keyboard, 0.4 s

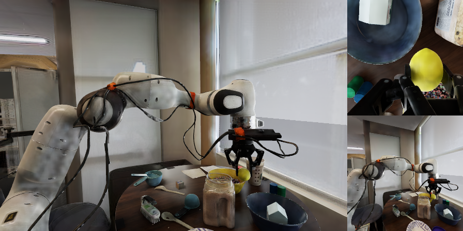R 260 267 620, 2 100 -3, -97 3 24, 45. Camera 410, 0 7 100, 100 2 0

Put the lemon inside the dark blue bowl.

> d47 f18 s46 e3 x40
